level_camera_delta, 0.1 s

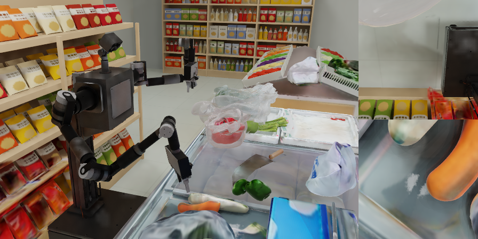R 18 760 1288, 20 98 7, 37 -1 -93, 82. L 72 585 2188, -2 100 2, -34 2 -94, 82. Base. Camera 877, 0 34 94, 100 0 0

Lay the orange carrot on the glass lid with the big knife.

R500500500 L500500500500500500500 B510500498
